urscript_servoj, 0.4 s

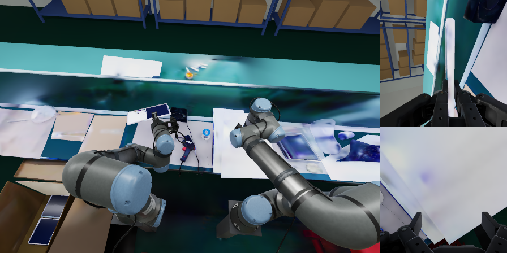R joints -67 -74 -127 -69 90 57, 369 -295 171, 0 0 -100, -57 -82 0, 87. L joints -102 -87 -147 24 122 72, 442 221 245, 82 37 -44, -40 -17 -90, 11. Camera -186 -10 1079, 57 2 -82, 7 -100 2
servoj([-1.1780, -1.2865, -2.2237, -1.2027, 1.5716, 0.9865]) # right
rq_move(0) # right
servoj([-1.7752, -1.5234, -2.5733, 0.4164, 2.1267, 1.2646]) # left
rq_move(224) # left

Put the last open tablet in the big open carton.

servoj([-1.3405, -1.3106, -2.6380, 0.2704, 2.0903, 1.2786]) # left
rq_move(255) # left
